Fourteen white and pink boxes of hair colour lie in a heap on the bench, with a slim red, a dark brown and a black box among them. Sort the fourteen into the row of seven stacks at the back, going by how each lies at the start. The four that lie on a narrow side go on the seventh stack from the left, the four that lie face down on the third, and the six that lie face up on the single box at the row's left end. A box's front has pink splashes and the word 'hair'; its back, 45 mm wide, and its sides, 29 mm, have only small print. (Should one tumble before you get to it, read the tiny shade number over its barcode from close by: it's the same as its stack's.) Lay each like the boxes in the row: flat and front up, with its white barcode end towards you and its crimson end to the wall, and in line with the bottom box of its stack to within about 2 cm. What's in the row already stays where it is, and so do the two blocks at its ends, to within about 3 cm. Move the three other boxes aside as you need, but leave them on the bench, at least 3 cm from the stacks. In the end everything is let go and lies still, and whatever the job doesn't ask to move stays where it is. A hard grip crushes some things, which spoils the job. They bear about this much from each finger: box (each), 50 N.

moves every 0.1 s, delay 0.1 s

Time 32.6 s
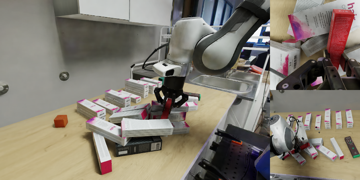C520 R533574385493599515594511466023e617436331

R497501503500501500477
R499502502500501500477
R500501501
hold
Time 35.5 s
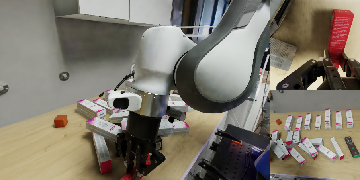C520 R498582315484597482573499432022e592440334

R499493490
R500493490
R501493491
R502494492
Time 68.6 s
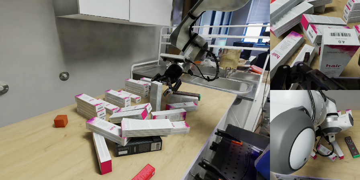C520 R524563408435556448438500578088e604443364

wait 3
R499501499500499500500
R499501498
R499502498
R499502498
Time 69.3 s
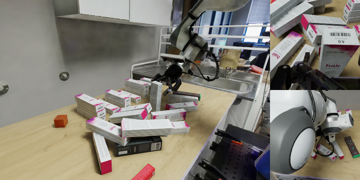C520 R524563408435556448438500578088e604443364

R499501499500499500460
R500501500500499500460
R500500500500499500460
R500501500501499500460
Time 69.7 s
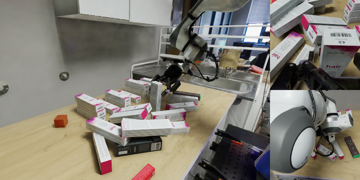C520 R524564408435555448437500578070e604443365

R501501500501499500460
R501501499501499500460
R501501499501499499460
R501501499501499499460
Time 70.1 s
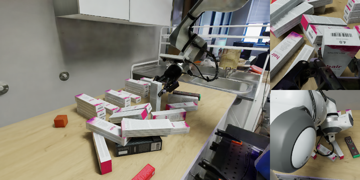C520 R524564408435555448437500578046e603444365

R501501499501499499460
R501501499501499499460
hold
hold
hold
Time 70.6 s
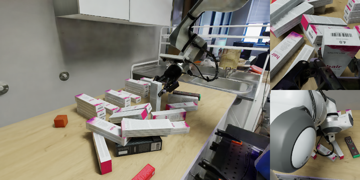C520 R524564408435555448437500578046e603444365

hold
R501494500
R501488500
R497475502504497500490
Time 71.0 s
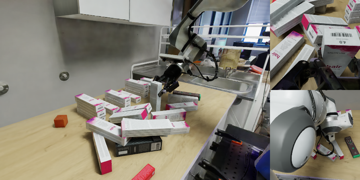C520 R524564408436556447436500577046e603443364

R493462504508495500490
R482458509519486500490
R473460512528479500490
R466470515536473500490
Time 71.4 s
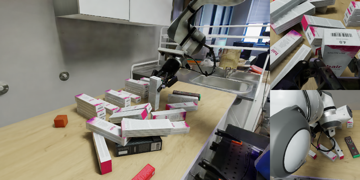C520 R522557410441562448429491570046e604442361

R462481518541470500490
R461491520542468501490
R462497522542467501490
R463501523542467501490
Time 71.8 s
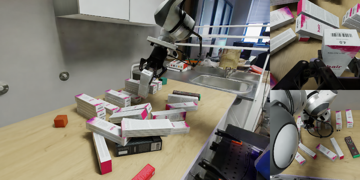C520 R510551415456582463412470536046e603440355

R463503524542467501490
R462506525542467501490
R462509524541466501490
R463513524541466501490
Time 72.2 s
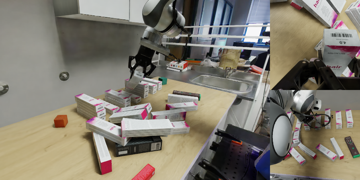C520 R499551422465593490407464489046e599441353

R465517523541466500490
R468522521540467500490
R471525519540467499490
R477530516533473499490
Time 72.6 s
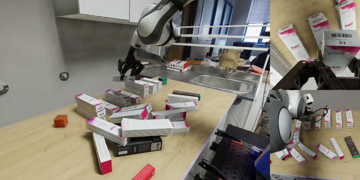C520 R486554429463591519419479445046e593443356

R482534514527478500490
R489532510516487500490
R495528507509493500490
R498517505504497500490
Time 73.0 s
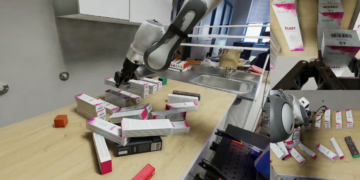C520 R480563432458584533435497424046e585447359

R499507505
R500500506
R501498506
R501498506
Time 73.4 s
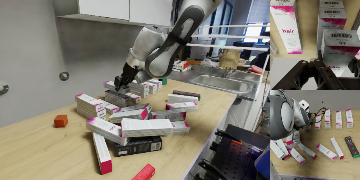C520 R480566432457584534437499422046e582449360

R501499506
R501499505
R500500503
hold
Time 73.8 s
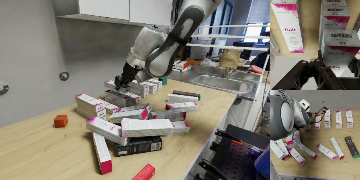C520 R480566433457583535436499423046e582449360

hold
hold
hold
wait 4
R499504501
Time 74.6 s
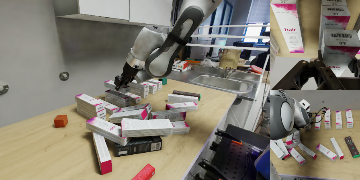C520 R480566433457583535436499423046e582450360

R498509502
R498513503
R498516502
R498516502
R498515501
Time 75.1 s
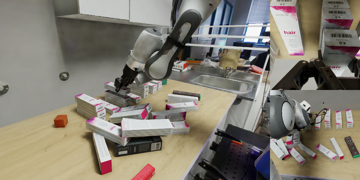C520 R480569434457583535436499423046e580451361

R499511501
R499508500
R499504500
hold
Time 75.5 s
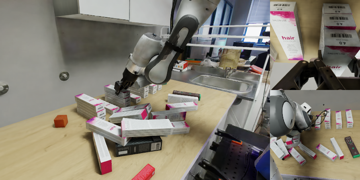C520 R479573434457583535436499423046e577453362

R500500500500500500519
R500500500499500500519
R500500500499500500519
R501500500499500500513
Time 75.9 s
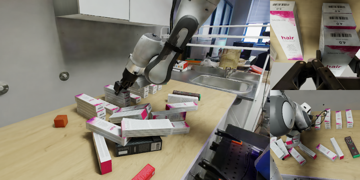C520 R479573434457583535436499423056e577453362

hold
R502501500
R502501500
R502501500
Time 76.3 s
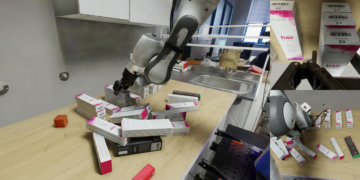C520 R479573434456583535436498423065e577453362

hold
hold
hold
hold
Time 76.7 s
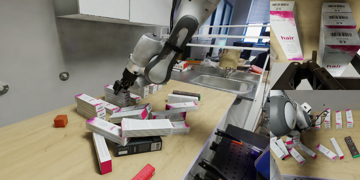C520 R479573434456583534436498423065e578453363

R503495498
R505488497
R509474493
R514460489
R523455471500497498500
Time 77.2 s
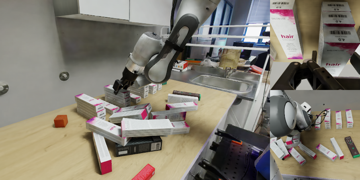C520 R479571434456583534436498423065e580452362

R533457453500494496500
R543465431500487493500
R550472417500481490500
R554479409499476488508
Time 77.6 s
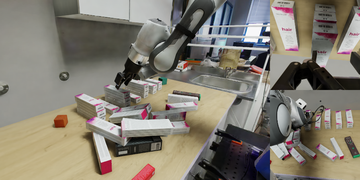C520 R483560423457585531443501418065e590444355

R557482407499474487508
R557484407500472487508
R556485408500472487500
R554487408500472487500
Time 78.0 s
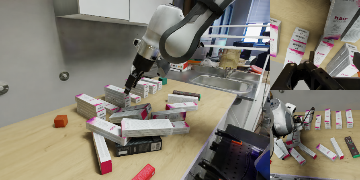C520 R495556397463591520468507406074e605438341

R552488408500472488500
R550490410499473489500
R547493413499475491500
R541497423499481494500
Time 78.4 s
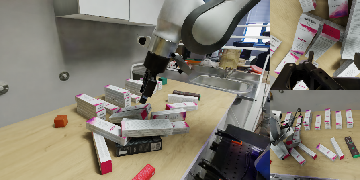C520 R507554371473596511498511401075e621436330

R535501433499486496500
R526506452498492499500
R518509468498497500500
R511507482
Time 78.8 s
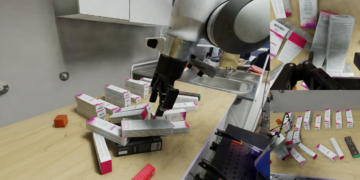C520 R516555353478597508515511402075e632438325

R506504490497501502500
R502500493497502503500
R500498493497502503500
R500498494498502503500
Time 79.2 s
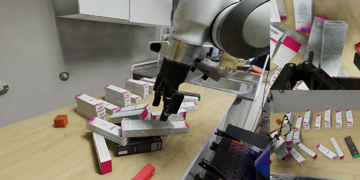C520 R518557351479597507516511402075e633438325

R500498494498502503500
R500498495498501503500
R501498496499501503500
R501498498
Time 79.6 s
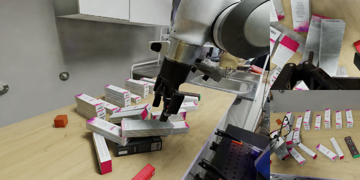C520 R518557349478597506515509402075e634438325

hold
hold
hold
hold
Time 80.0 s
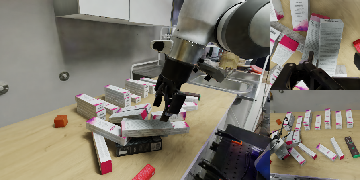C520 R518556349476597506514509401075e636438325

hold
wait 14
R496506501
R494514502501500500500
R492522502
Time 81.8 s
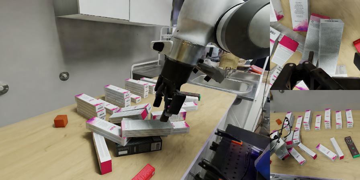C520 R518557349476597506514509401075e634438325

R492528503502500499500
R493530504
R494530506
R495527508
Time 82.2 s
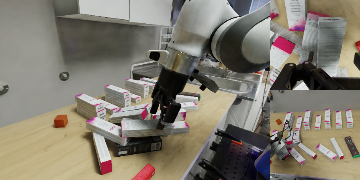C520 R515564348475597506514509401075e627437327

R495523509
R496517508
R497512507
R497506506502499499460
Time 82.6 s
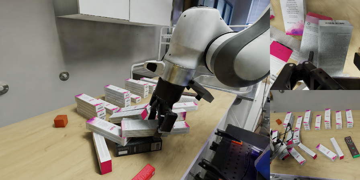C520 R514571349476597506514510401075e619436329

R498502506502499499460
R498500506502500500460
R499499506502500500460
R500499506502500500460
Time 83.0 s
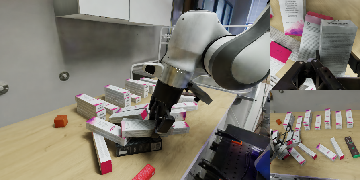C520 R514572349476597506514510401050e616436330

R500500506501500499460
R501500505501500499460
R501500505501500499460
R501500503
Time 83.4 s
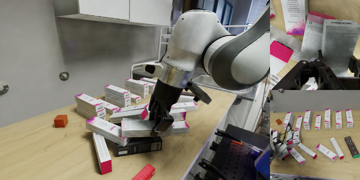C520 R513571350476597507514511402045e616436330

hold
hold
hold
R501494499
R501488500
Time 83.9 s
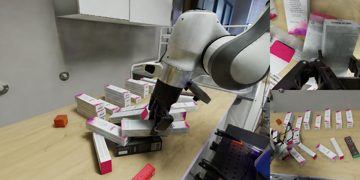C520 R513571351476597508514511402045e616436329

R502473503496504499490
R503458507493507499490
R504448513482517499490
R504444516473524498490
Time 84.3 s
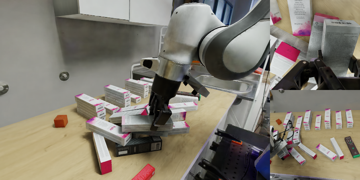C520 R514567354480598506508507401045e619436329

R505450518465530498490
R504457519461533498490
R502466520459535498490
R500472522459536497490
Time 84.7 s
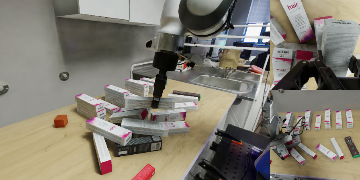C520 R517553362482597481475477406045e626436331

R498477526459537496490
R496480530459538495490
R494483533459539495490
R493484535459539495490
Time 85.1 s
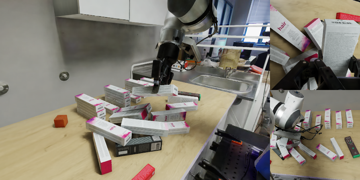C520 R520547371474584453441447439045e623436337

R493485536459539495490
R493486538459539495490
R493487539459540495490
R493488541459540495490
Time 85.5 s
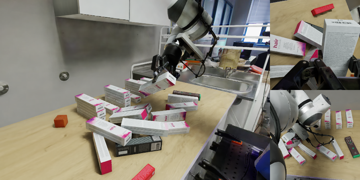C520 R522543382456563436423437491045e616437345

R494490542459540495490
R495492543459540495490
R495498544459540495490
R496503544459540495490
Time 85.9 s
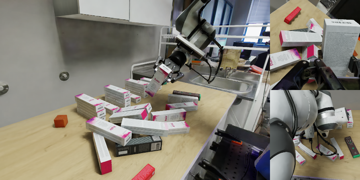C520 R523542394433541438426451546045e610438352

R497514538460540495490
R498524532461539495490
R498533522467534496490
R499539515472528497490
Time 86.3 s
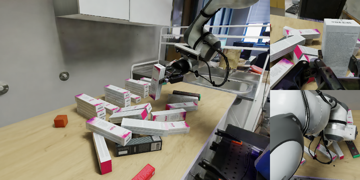C520 R523546405415525454449481584045e605441359

R499535509481519498490
R498529507489513499490
R497516505494508500490
R497506505497506501490
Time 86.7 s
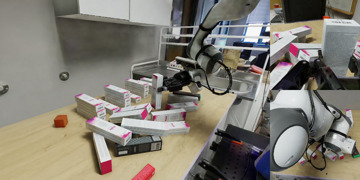C520 R523557407409521465464499593045e600444364

R497500504499505501490
R497497505499504501490
R497496505500504501490
R497496504500504501490
